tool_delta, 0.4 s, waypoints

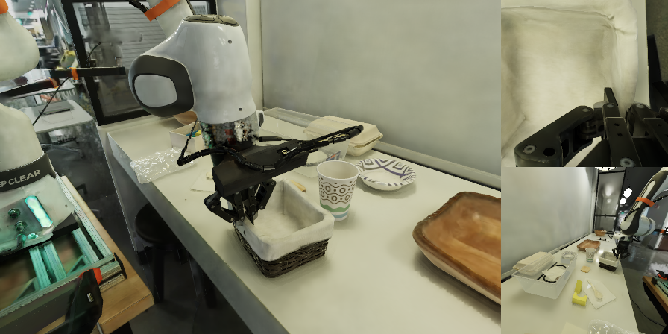R -25 337 425, 8 100 3, -89 9 -44, 9. Camera 407, -2 45 89, 100 5 0

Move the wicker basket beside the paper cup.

R497497507500500499535
